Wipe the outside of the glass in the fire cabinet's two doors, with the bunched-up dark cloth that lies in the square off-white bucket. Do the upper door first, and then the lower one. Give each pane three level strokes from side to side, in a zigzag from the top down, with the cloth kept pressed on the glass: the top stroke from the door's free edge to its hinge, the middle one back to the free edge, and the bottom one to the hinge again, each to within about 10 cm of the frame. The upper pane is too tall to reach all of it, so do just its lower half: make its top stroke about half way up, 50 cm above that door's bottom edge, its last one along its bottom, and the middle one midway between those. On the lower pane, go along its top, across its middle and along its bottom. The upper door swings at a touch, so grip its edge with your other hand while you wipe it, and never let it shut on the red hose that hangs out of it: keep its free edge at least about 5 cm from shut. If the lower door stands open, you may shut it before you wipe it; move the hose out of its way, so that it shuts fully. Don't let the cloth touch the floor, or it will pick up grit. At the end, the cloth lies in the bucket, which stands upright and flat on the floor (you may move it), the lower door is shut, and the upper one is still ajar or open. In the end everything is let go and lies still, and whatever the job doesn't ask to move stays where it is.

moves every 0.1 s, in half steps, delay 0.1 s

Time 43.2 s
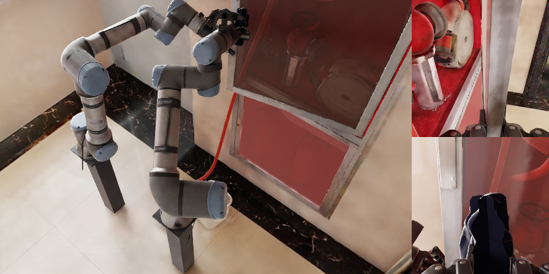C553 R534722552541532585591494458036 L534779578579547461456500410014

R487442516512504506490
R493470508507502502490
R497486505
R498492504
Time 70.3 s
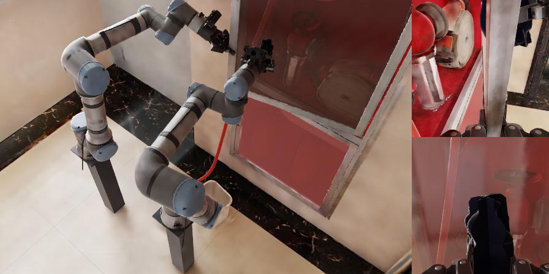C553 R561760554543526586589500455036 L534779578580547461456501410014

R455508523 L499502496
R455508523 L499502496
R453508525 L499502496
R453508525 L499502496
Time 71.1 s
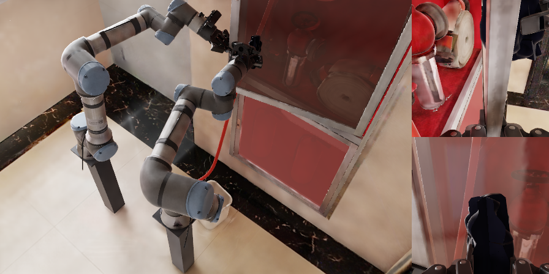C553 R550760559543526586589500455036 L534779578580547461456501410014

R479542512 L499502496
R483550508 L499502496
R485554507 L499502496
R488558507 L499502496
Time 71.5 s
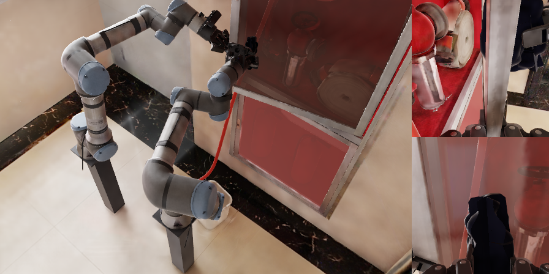C553 R547763560543526586590500456036 L534779578580547461456501410014

R489554506 L499502496
R491554505 L499502496
R494556502 L499502496
R497558502 L499502496
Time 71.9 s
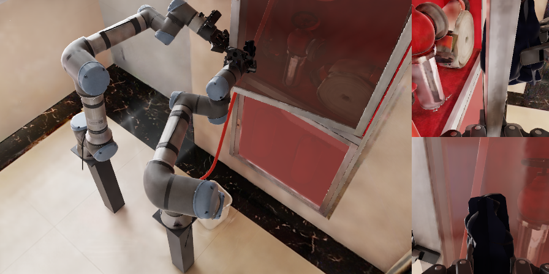C553 R546769561543526587590500456036 L534779578580547461456501410014

R498558501 L499502496
R500558500 L499502496
R500558500 L499502496
R500552500 L499502496
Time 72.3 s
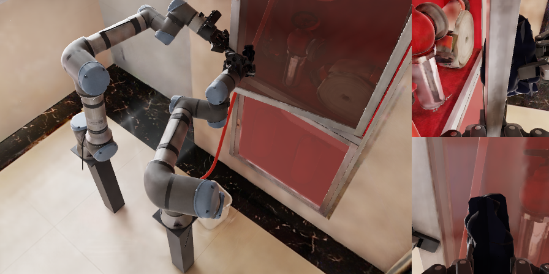C553 R545775561543526587590500456036 L534779578580547461456501410014

R500554500 L499502496
R500554500 L499502496
R500556500 L499502496
R500556500 L499502496
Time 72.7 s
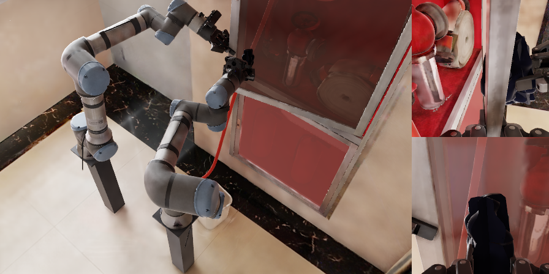C553 R545780561543526587590500456036 L534779578580547461456501410014

R500558500 L499502496
R500558500 L499502496
R500552500 L499502496
R500552500 L499502496
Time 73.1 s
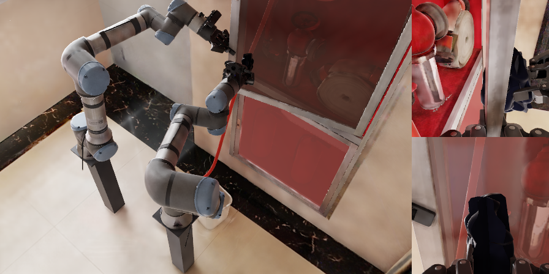C553 R545786561543526587590500456036 L534779578580547461456501410014

R500554500 L499502496
R500556500 L499502496
R502558499 L499502496
R502558499 L499502496
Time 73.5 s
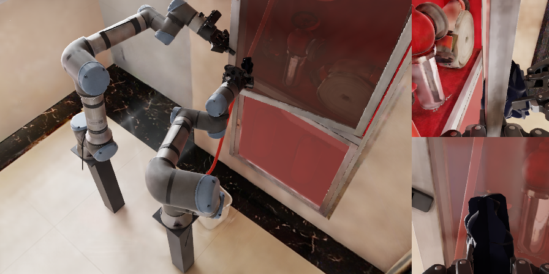C553 R545791561543526587590500456036 L534779578580547461456501410014

R502560499 L499502496
R500554500 L499502496
R503554498 L499502496
R506554498 L499502496
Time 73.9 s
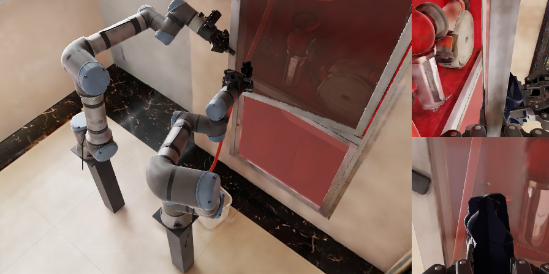C553 R545797561543526587590500456036 L534779578580547461456501410014

R509554495 L499502496
R511556494 L499502496
R512558493 L498502494
R512558493 L498502494
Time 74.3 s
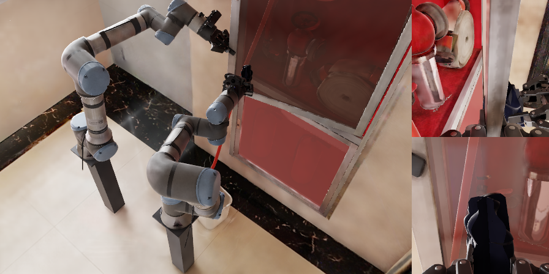C553 R546802561543526587590500456036 L534779578580547461456501410014

R512554493 L498502494
R520542489 L498502494
R529532485 L498502494
R536522481 L498502494
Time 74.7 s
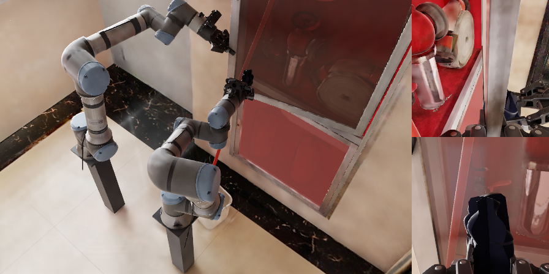C553 R548808560542526587590500456036 L534779578580547461456501410014

R542514479 L498502494
R545510477 L499502496
R545504477 L499502496
R545502477 L499502496
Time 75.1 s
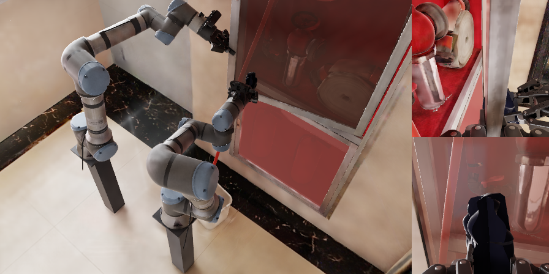C553 R552810558542527586590500456036 L534779578580547461456501410014

R544500475 L499502496
R544500475 L499502496
R544500475 L499502496
R545502477 L499502496
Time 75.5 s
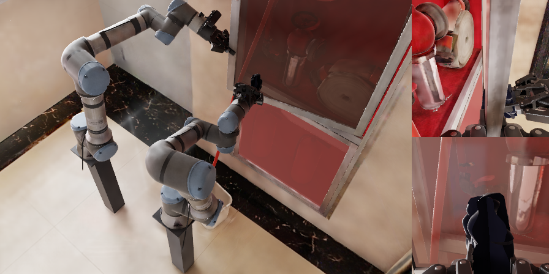C553 R557810556543527586590500456036 L534779578580547461456501410014

R545502477 L499502496
R547502475 L499502496
R547500475 L499502496
R546500474 L499502496
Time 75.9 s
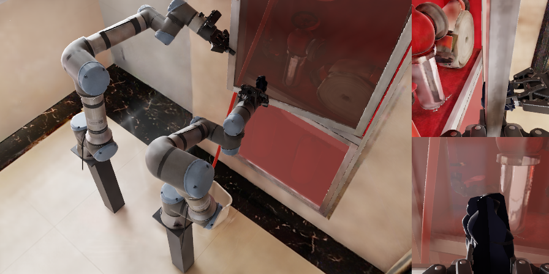C553 R563810553543527586590500456036 L534779578580547461456501410014

R544500475 L499502496
R544500475 L499502496
R545502477 L499502496
R545502477 L499502496
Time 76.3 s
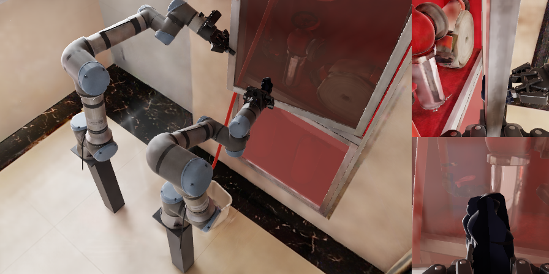C553 R568810550543527586590500456036 L534779578580547461456501410014

R545502477 L499502496
R544502475 L499502496
R544500475 L499502496
R544500475 L499502496
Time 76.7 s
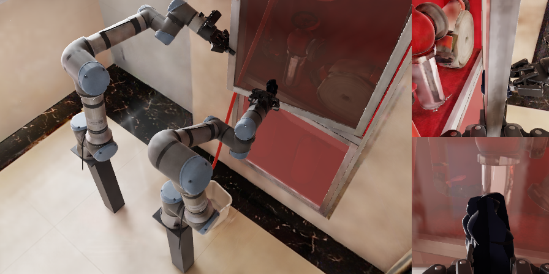C553 R574810548543527586590500456036 L534779578580547461456501410014

R544500475 L499502496
R545502477 L499502496
R547502475 L499502496
R547502475 L499502496
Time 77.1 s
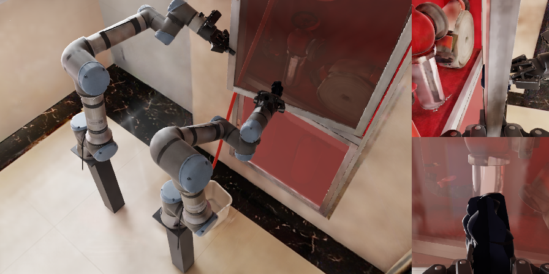C553 R579810545543527586590500456036 L534779578580547461456501410014

R546502474 L499502496
R544502475 L499502496
R544502475 L499502496
R544502475 L499502496
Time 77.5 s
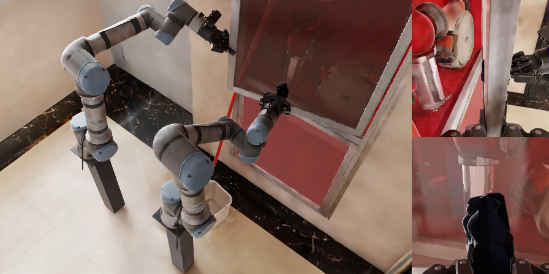C553 R584810542543527586590500456036 L534779578580547461456501410014

R544502475 L499502496
R545502477 L499502496
R545502477 L499502496
R545502477 L499502496
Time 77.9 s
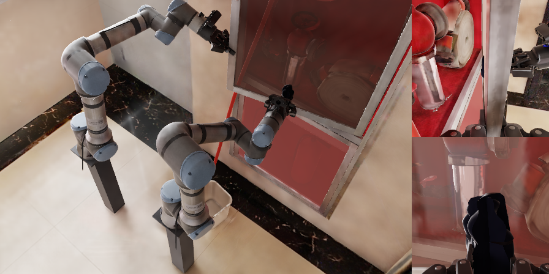C553 R590810540543527586590500456036 L534779578580547461456501410014

R544502475 L499502496
R544502475 L499502496
R544502475 L499502496
R544502475 L499502496
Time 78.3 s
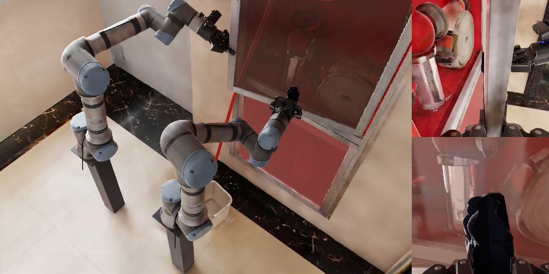C553 R595810537543527586590500456036 L534779578580547461456501410014

R544502475 L499502496
R544502475 L499502496
R544502475 L499502496
R545502477 L499502496
